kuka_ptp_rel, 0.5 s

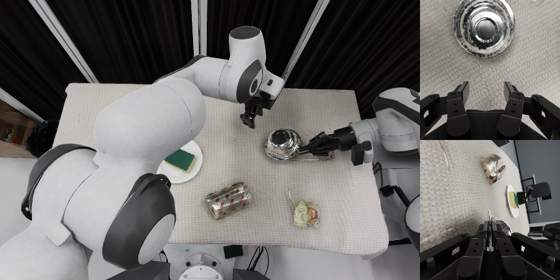R joints -30 47 7 -93 40 89 93, 533 -300 80, -24 88 -41, 17 45 87, 4. L joints -13 47 -18 -79 -7 121 50, 621 -128 112, -18 -28 -94, -89 45 4, 50. Camera 238 19 849, 36 0 -93, 9 -100 3

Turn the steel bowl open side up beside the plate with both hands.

R: PTP_REL {A1 -2.96, A2 3.14, A3 5.20, A4 2.22, A5 -4.21, A6 -0.16, A7 -34.15}
R: GRIP(0.2)
L: PTP_REL {A1 4.79, A2 -3.64, A3 1.31, A4 -6.74, A5 -13.48, A6 -6.36, A7 -21.06}
